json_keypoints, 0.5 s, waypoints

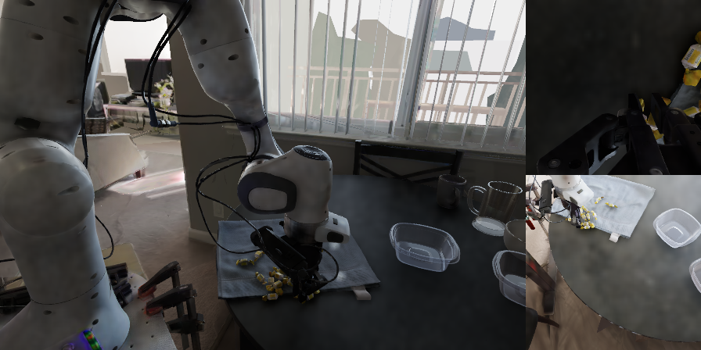R 415 -125 37, -1 1 -100, -1 100 1, 18. Camera 55 -508 557, 51 76 -40, 83 -55 0
{"arm": {"points": [416.1, -125.8, 156.6, 415.4, -143.9, 36.5, 414.9, -106.3, 36.7]}}

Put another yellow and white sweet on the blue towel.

{"arm": {"points": [421.9, -128.9, 135.2, 421.8, -148.2, 15.3, 421.6, -110.6, 15.2]}}
